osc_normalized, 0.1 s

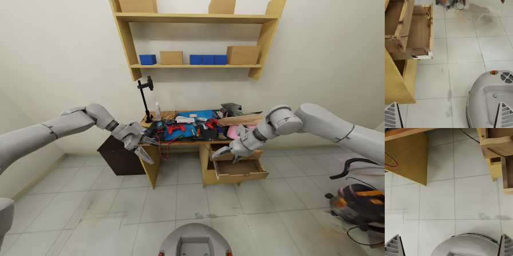R 442 -150 164, 24 36 -90, 5 -93 -36, 119. L 483 239 164, 0 -64 -77, -100 0 0, 119. Base. Camera 58 25 647, 81 -1 -58, 0 -100 0

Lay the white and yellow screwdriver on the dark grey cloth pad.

[0.000, 0.000, 0.000, 0.000, 0.000, 0.000, -0.98, 0.000, 0.000, 0.000, 0.000, 0.000, 0.000, -0.98, 0.030, 0.008, 0.000]
